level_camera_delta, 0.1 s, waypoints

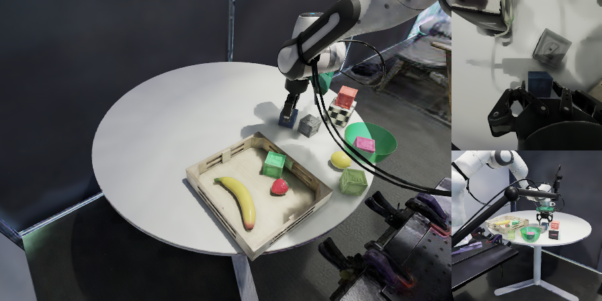R 240 571 757, 1 100 0, -43 1 -90, 74. Camera 608, 1 71 71, 100 -1 0

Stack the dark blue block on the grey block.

R500500502500501501501
